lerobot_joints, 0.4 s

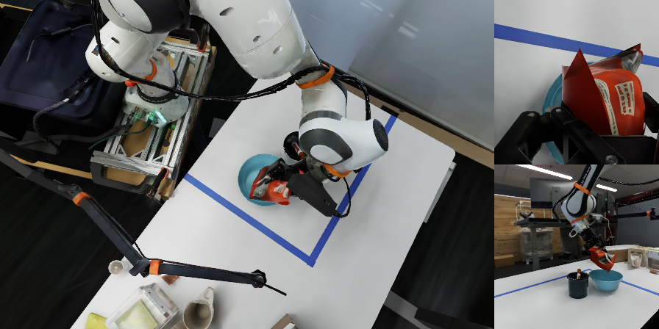R joints -20 21 2 -120 -26 114 -78, 417 -226 164, -49 -25 -83, -86 28 42, 69. Camera 376 -425 997, -7 29 -96, 97 23 0
{"j1.pos": -19.5, "j2.pos": 20.8, "j3.pos": 2.0, "j4.pos": -120.0, "j5.pos": -25.6, "j6.pos": 113.8, "j7.pos": -78.0, "grip.pos": 78}

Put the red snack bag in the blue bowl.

{"j1.pos": -19.5, "j2.pos": 15.3, "j3.pos": 2.0, "j4.pos": -128.2, "j5.pos": -25.0, "j6.pos": 118.8, "j7.pos": -75.8, "grip.pos": 78}
